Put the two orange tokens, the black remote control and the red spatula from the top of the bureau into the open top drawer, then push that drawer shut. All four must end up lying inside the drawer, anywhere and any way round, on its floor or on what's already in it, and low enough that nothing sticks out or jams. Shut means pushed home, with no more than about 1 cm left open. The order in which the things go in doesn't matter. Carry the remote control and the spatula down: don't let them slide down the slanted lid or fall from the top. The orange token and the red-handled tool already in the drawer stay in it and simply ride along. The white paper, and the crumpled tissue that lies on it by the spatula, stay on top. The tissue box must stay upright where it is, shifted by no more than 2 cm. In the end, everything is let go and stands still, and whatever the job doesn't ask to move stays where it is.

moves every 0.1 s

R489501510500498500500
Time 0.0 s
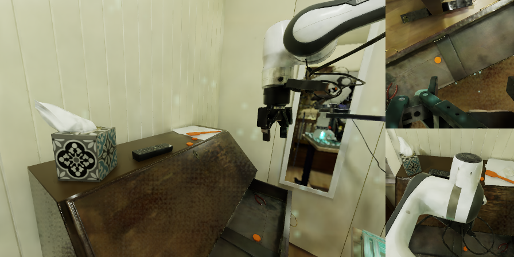C513 R571536374509599488414501449088e656453303

R478503521501496501500
R478502521501496501500
R472503527501495501500
R468502532501494500500
R463502537502493500500
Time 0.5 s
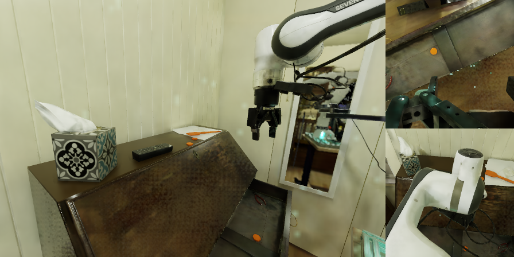C513 R565537379507599490415500447088e651451308

R460502540502492500500
R458503541501491500500
R458503542501491500500
R457503542502492501500
R457503542502492501500
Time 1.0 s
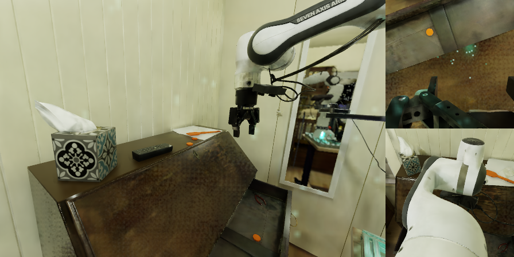C513 R552538391506600492419500441088e639450321

R458503542502492501500
R458502542502491501500
R457502542502491501500
R457502542502492501500
R456502542502492501500
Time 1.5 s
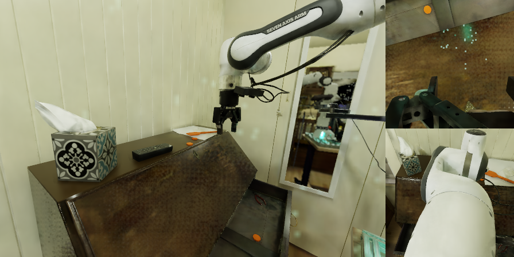C513 R539540404504600494425499434088e628451333

R456503542502492501500
R456503542502491501500
R456503542502491501500
R456502542502492501500
R457502542502492500500
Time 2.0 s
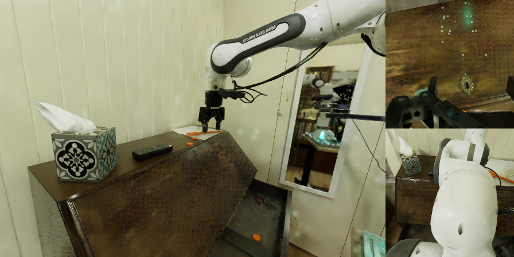C513 R523542418501600497431499428088e615458346

R457502541502492500500
R460502539502492500500
R464501535501492499500
R470500530501493499500
R475499526500494499500
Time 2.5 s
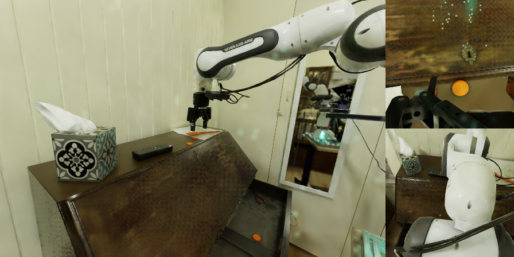C513 R511544430500600499436499423088e605466355

R479498522500495499500
R482497518500496499500
R485497516501496499500
R487497513501496499500
R489497511501496499500
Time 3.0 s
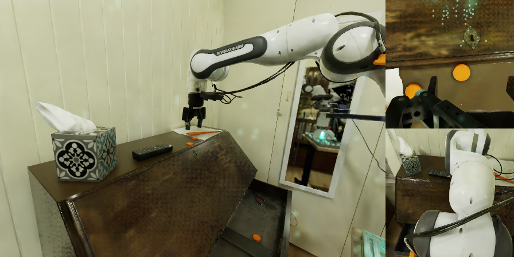C513 R505544435499600500438499421088e600472360

R491497510500497498500
R492497510500497498500
R492497510500497499500
R493498509500497499500
R496498506500497499500
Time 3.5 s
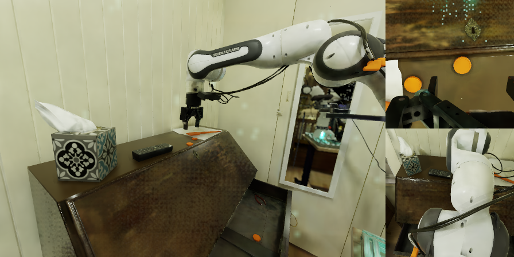C513 R502544437499600500439499420088e597476362

R498497504
R499496503
R500496502
R500496502
R499497502
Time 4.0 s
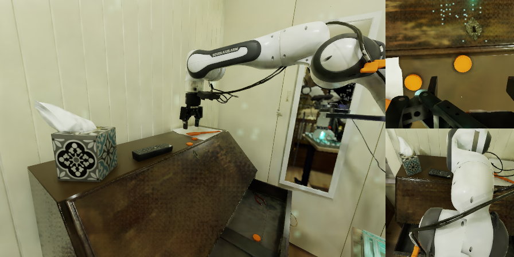C513 R502544438499600499440499420088e597477363

R499499502
hold
hold
hold
hold
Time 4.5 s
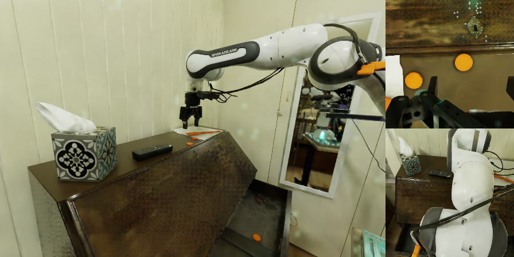C513 R502544439500600500441499419088e596478364

hold
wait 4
R501514500500500500466
R501525500501501499467
R501532501501501500469
R499535503501501501479
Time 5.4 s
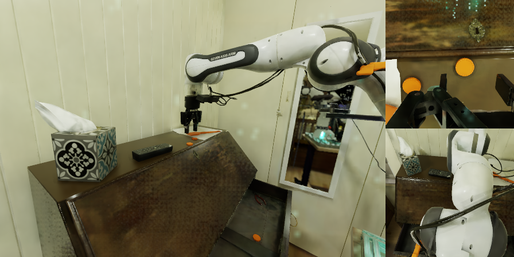C513 R502549438501600499442500419061e595478364

R499531503501501501489
R500526503
R500521504
R500517504
R501514504502501502500
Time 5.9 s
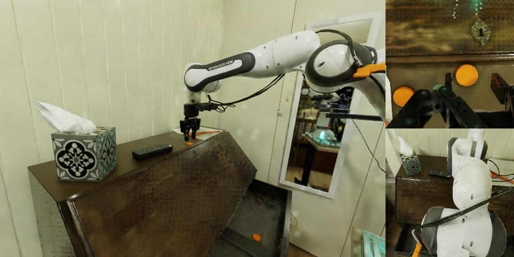C513 R502557438502600498442500419055e595480365

R501513504502501502500
R501513504
R501513504
R501511504
R501509504
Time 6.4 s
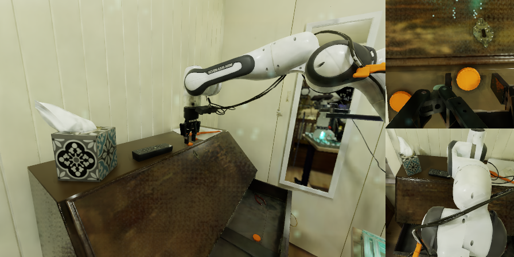C513 R502560438502600499442500418055e595480365

R501506504
R501505504
R501504504
R501504504
R502503503
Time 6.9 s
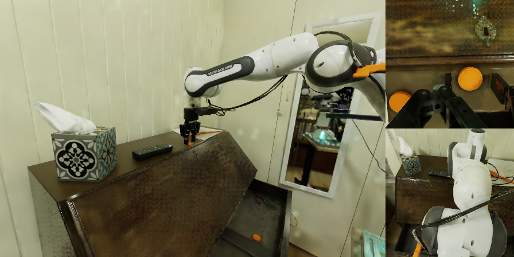C513 R501562439500600499442500419055e595480365

R502501501
R502499500
R502497499
R502497498
R501497498
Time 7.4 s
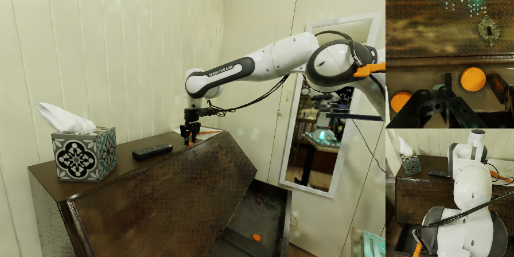C513 R502562439500600500442500419055e595479365

R500498498
hold
hold
hold
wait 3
R499501500500501500460
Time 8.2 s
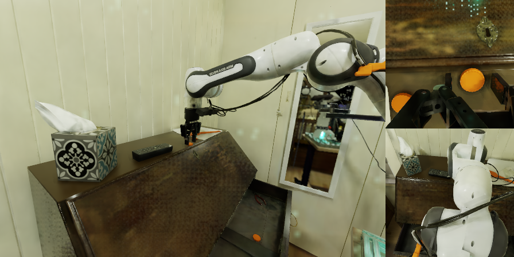C513 R502562439500600500441500419053e596479365

R499501500500501500460
R499501500500500500460
R499501500500500500460
R500500501500500500467
R500500501500500500469
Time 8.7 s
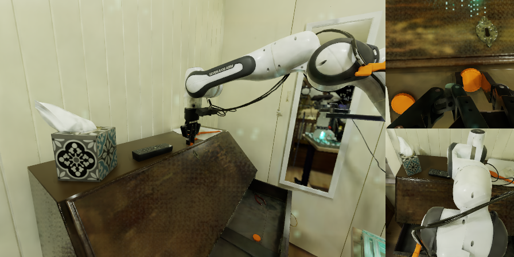C513 R502562439500600500441500419031e596478364

R500500501500500500469
R500500501500500500469
R500500501
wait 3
R501490499
R502480498
R503468496
R506459493
R506466492
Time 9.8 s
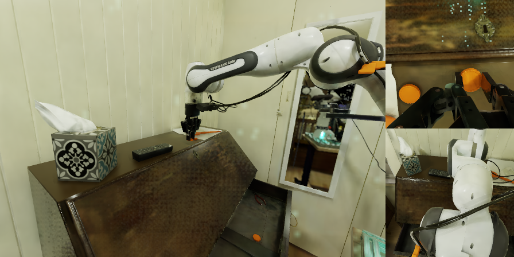C513 R502555440499600502441501420031e596477364

R505477492
R504489493
R503497494497500499490
R503499495497500499490
R501499496
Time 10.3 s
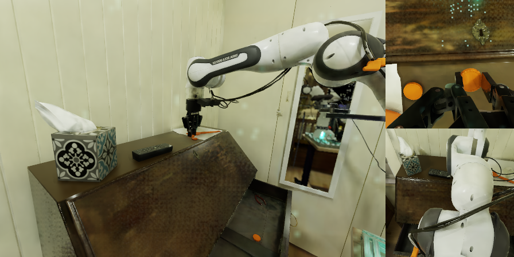C513 R504551438500600501441501420031e597476362

R500498498
R499498499
hold
hold
hold
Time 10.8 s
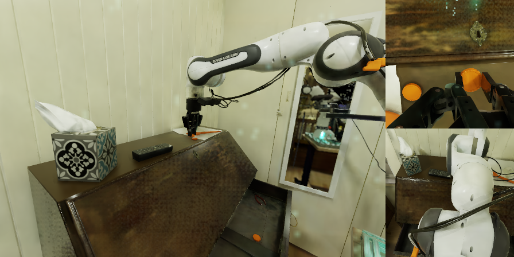C513 R504550438500600500440500420031e598475362

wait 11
R515502497
R529505494
R530505494
R537509491
R541513488
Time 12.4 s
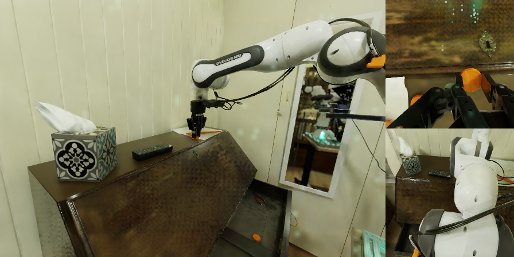C513 R510553438501600498441499419031e601473362

R547518486
R539515486
R540518486
R541521487
R544526487
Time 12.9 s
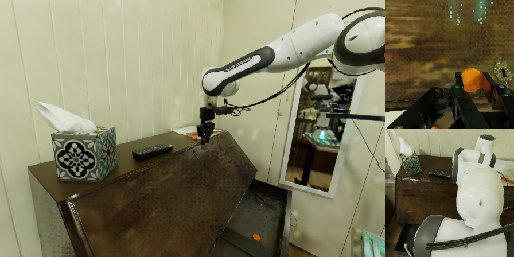C513 R522561437501600498441499419031e607467359

R537520489
R538521489
R539522489
R543526489
R536520490
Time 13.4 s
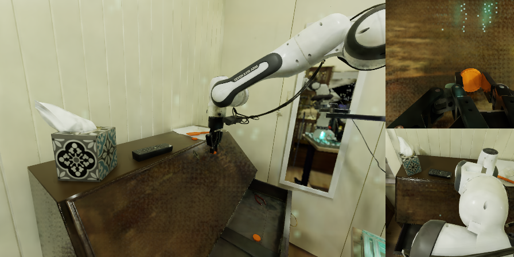C513 R533571435501600498441499419031e612463356

R537521490
R538522490
R542526489
R535519490
R536520490
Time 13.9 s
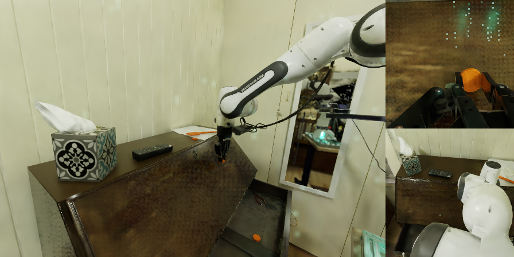C513 R544581434501600498441499419031e615462356

R537521490
R541525489503500501490
R535519490
R536520490
R537521490
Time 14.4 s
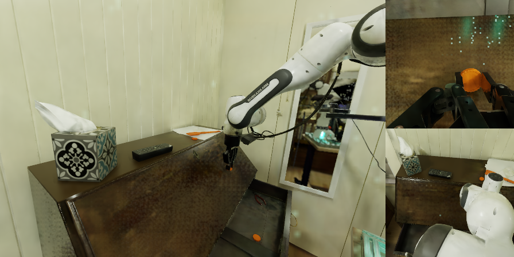C513 R554590433501600498441499419031e617461356

R541524490
R534518490
R535519490
R536521490
R540525490
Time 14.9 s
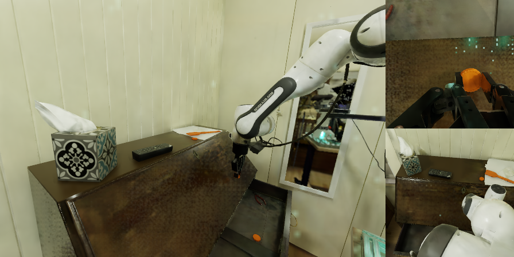C513 R565600432501600498441500419031e618461357

R533520491
R533522491
R533525491
R537530491
R531524493
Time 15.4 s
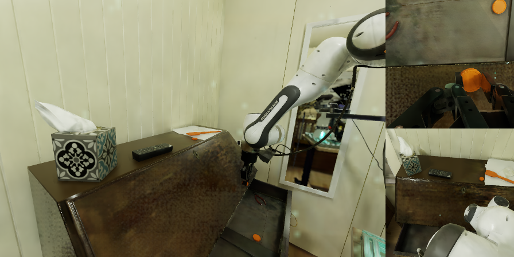C513 R577609430501600499441500419031e619462359

R530528493
R529531493
R531536493
R525528493
R522532494
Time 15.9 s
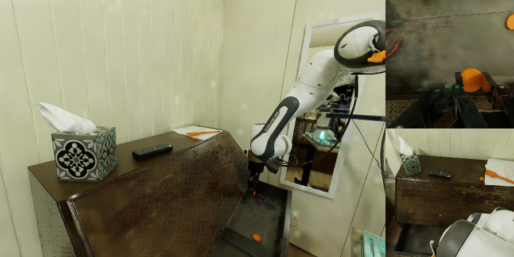C513 R586620429501600498441499419031e619466365

R519535495
R519541495
R516533495
R513536496
R509537498
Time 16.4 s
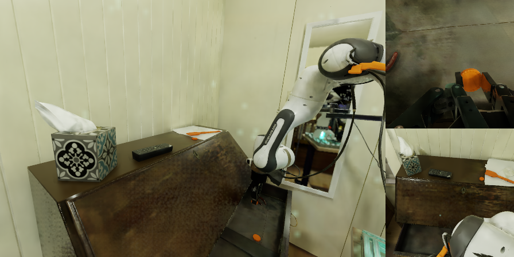C513 R590633428501600498441499420031e617473373

R507538500
R506535501
R505531502
R505526503
R505521504
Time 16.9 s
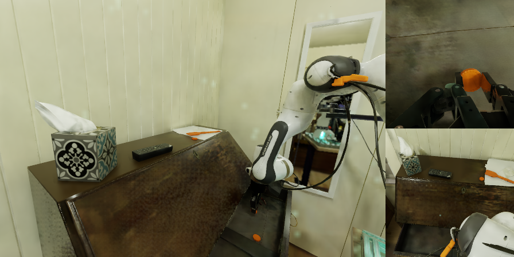C513 R591645427501600498441499420031e614481380

R505516503
R505513503
R505510502
R505509502
R505509502
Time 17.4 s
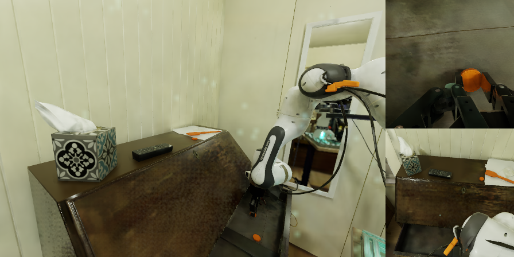C513 R590650427500600498440499420031e613486383

R505509502
R506506501
R506503501
R506500501
R506499501
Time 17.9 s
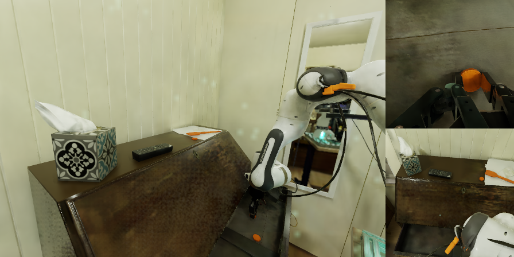C513 R590653428500600498440499420031e612488385

R506498501
R505498499
R504498497
R502498496
R501498497
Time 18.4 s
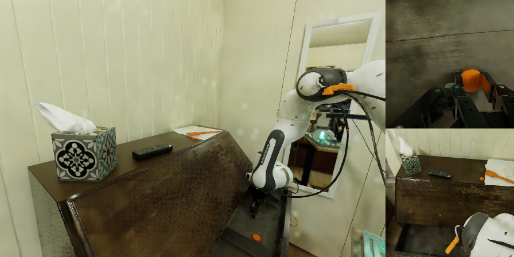C513 R592653428500600500441500419031e612488385

R500498498
R499497499
R499497500
R500497500
R500497500
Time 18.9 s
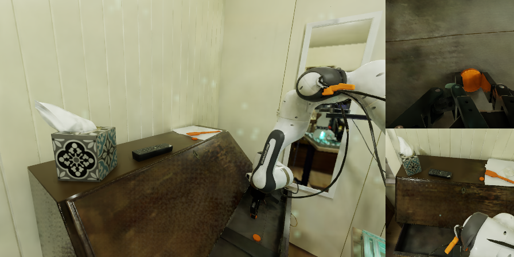C513 R592653428500600500441500419031e612488385

R500497500
R500498500
hold
hold
hold
hold
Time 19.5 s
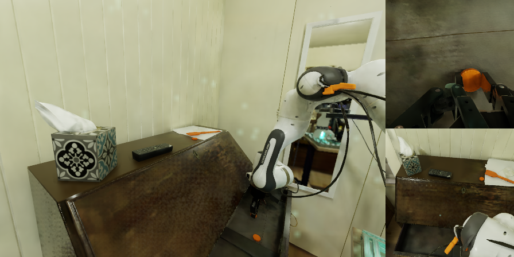C513 R592652428500600501441501419031e612487384

R500500499499500500524
R500500499499500500524
R500484499499500500524
R500467499499500500516
R498446500499500500508
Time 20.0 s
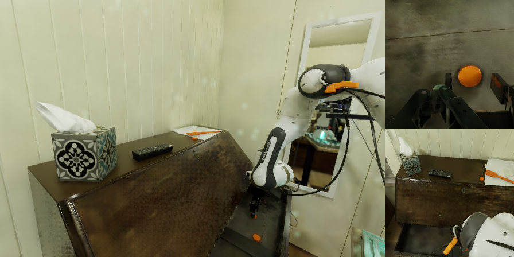C513 R591649429500600501441501419054e613484382

R496429500
R488421501
R482418501
R471423503499501501500
R463429506
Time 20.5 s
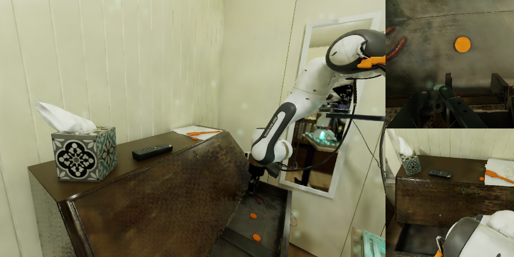C513 R586621432500600501442501419054e618468367

R457436509500502501500
R453441513
R450444517500503500500
R450446520499503500500
R450446522499503500500
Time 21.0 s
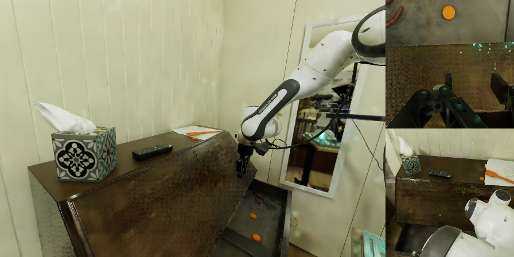C513 R568598436499600502441501419054e620460357

R450446524499503500500
R450446525499503500500
R449447525
R449447525500503500500
R449448525
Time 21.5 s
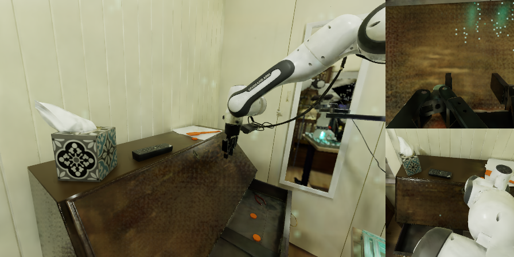C513 R550575442497600502440500420054e618460354

R448450527
R447452529499503499500
R444457533499503499500
R442461537500503499500
R439467541500503499500
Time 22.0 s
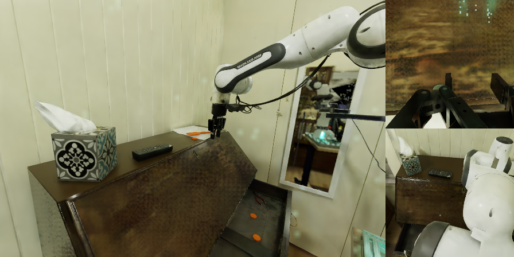C513 R532553447496600502439499421054e613464357

R436471544500503499500
R447482541500503498500
R459493537501503498500
R471502532501503498500
R480505528501503498500
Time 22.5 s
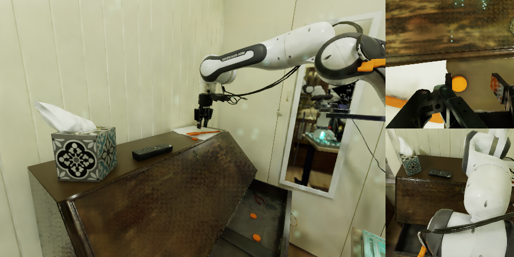C513 R516544455495600502438498421054e603475366

R485505524501503498500
R488503521501503498500
R489503519501503498500
R489503518501503498500
R490504518501503498500
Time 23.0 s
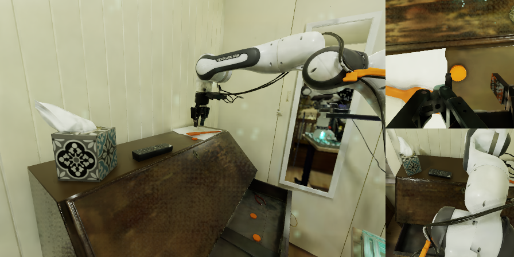C513 R512543457495600501438498421054e599481370

R492506517501503498500
R495507516502503498500
R498508515502503498500
R500508513502503498500
R501508512501502498500
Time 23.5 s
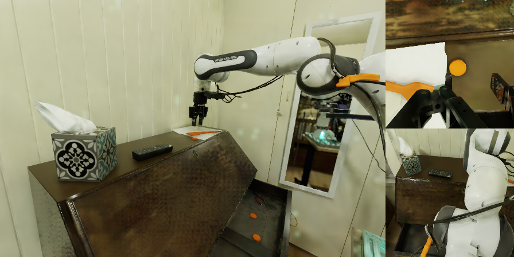C513 R510543459496600502438498422054e596485372

R501508511501502498500
R499506510
R498503509
R498499505
R499496502
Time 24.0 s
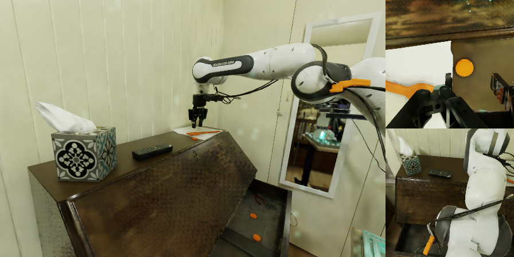C513 R510546461498600503437500423054e595488374

R500495500
R501496499
R501499499
R501501499
R501501499
R501501499
R501501499
R501501499
R501501499
R501501499
hold
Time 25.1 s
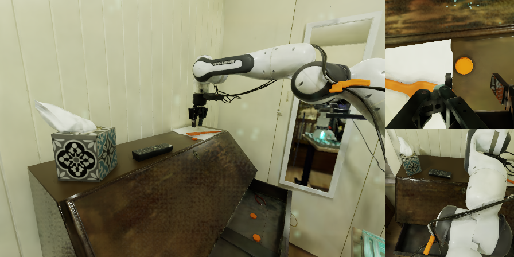C513 R510544462497600503436500423054e595489374

hold
hold
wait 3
R498513502
R497524504
R495529506
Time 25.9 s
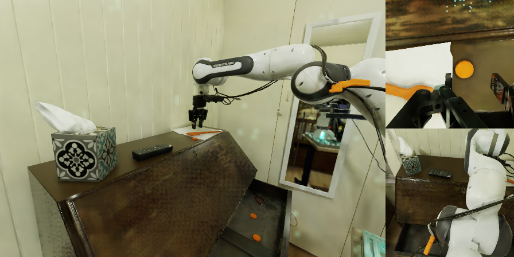C513 R510548461498600502436500423054e595489374

R494531507
R494528507
R494524507
R495519507
R495515507
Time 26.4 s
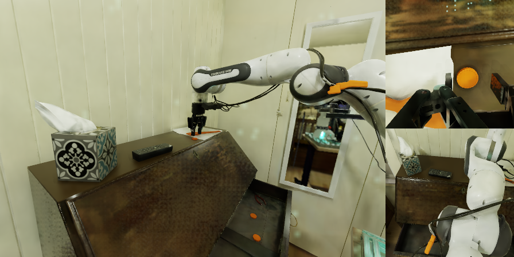C513 R510556462498600501437500423054e595490374

R495513507
R495513507
R495513507
R495513507
R495511507
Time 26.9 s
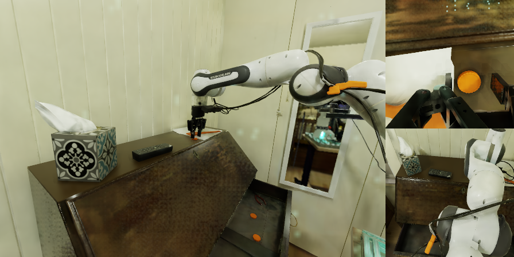C513 R509560462498600501437500423054e594490375

R496508506
R496505506
R496504506
R496503506
R496503506
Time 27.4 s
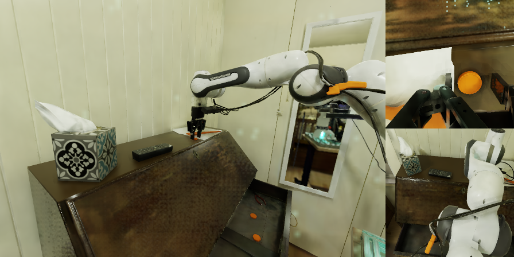C513 R509561462498600501437500423054e594490375

R497503506
R498503504
R499502503
R499500502
hold
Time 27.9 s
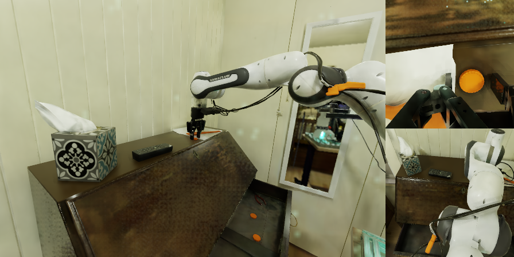C513 R508562463497600502437500423054e594491375

R500499501
R499498501
R499498501
hold
hold
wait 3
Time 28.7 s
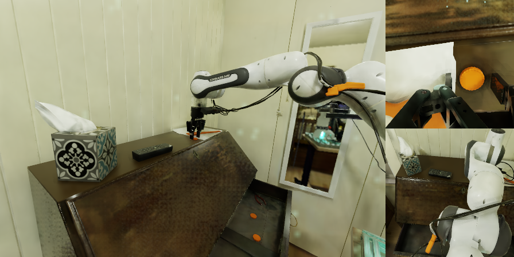C513 R508562464496600503437500423054e594491375

hold
hold
hold
hold
R502500499499500499460
R502500499499500499460
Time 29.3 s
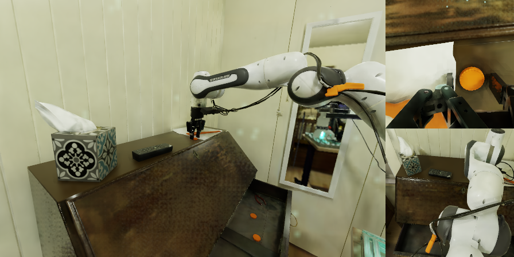C513 R508562464497600503437500423046e594492375

R501500499499500499460
R500500500500500500460
R500500500500500500467
R500500500500500500469
R500500500500500500469
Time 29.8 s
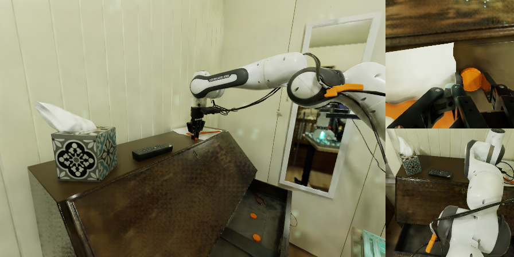C513 R508562463497600502437500423031e594492375

R500500500500500500469
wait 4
R501490498
R503480497
R504469496
R505460494
R505468494
R504478494
